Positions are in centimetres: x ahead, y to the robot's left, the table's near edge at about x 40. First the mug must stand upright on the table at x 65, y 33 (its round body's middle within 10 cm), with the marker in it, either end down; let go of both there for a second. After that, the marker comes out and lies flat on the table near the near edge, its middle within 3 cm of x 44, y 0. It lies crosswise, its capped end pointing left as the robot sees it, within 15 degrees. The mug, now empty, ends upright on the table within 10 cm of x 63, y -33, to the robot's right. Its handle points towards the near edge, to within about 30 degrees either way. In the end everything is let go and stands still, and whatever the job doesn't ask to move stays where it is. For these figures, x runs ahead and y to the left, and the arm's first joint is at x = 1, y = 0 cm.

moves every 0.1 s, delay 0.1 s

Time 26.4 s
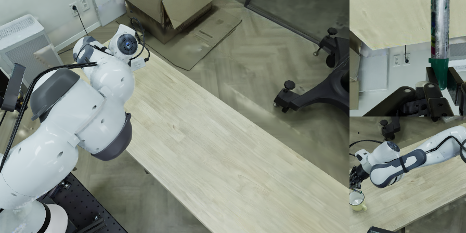C559 R431704459464571560414500449018e454609318

R504503479494498497490
R504504480495498496490
R504513474493497495490
R509516465491497494490
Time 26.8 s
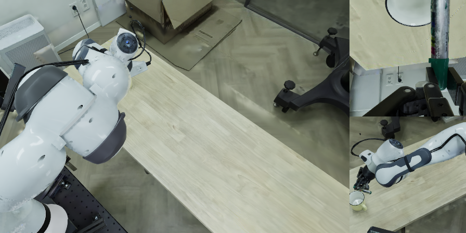C559 R433707448466579551417500445018e452603314

R506507478494499496490
R504509479495498497490
R505515474493497495490
R509518466491497494490
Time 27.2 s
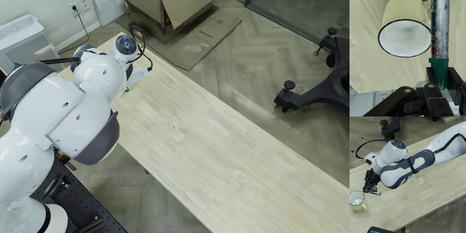C559 R436712438469585542419500442018e449598312

R505509479495499496490
R504510480495499496490
R507515474494497495490
R509518467492497494490
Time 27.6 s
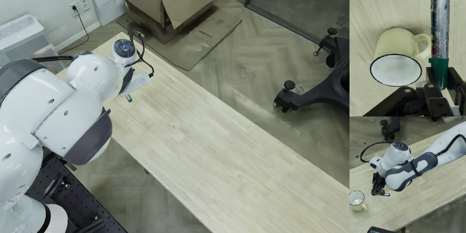C559 R439718427474590534421500439018e446594311

R505510481495498496490
R505511480495499495490
R506514475493498494490
R508518467492497493490
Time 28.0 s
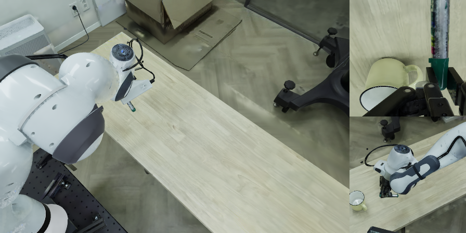C559 R441724417479595525423500436018e444591311

R505510481495498496490
R506511481495499496490
R507514475494498494490
R508518467493497493490
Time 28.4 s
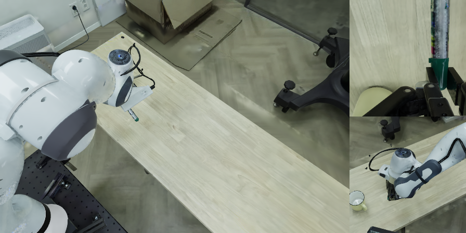C559 R444729407485598516425499433018e441589312

R505510480496499495490
R507510481495499495490
R508514475494497494490
R508518468493497493490
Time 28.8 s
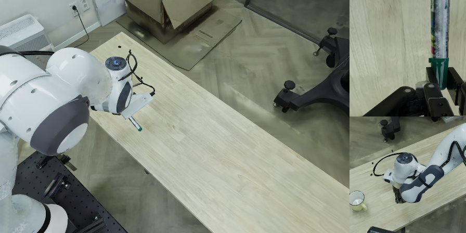C559 R447735397492599507428500431018e438587313

R505511480496499495490
R506510481496499495490
R507512476494498494490
R509517467493497492490
